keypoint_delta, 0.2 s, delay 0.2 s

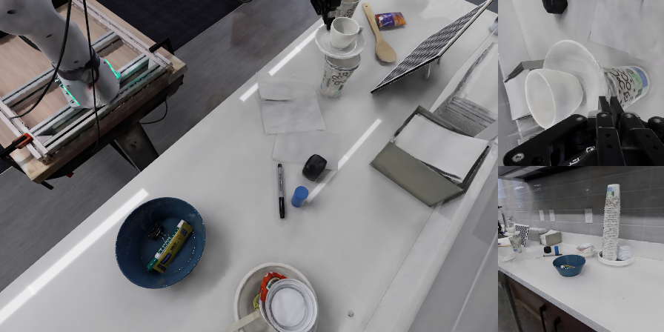R 202 439 617, 20 68 -71, -20 74 65, 5. Camera 605, 0 89 45, 100 0 0

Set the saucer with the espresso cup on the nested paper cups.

R516508501506500503508492495
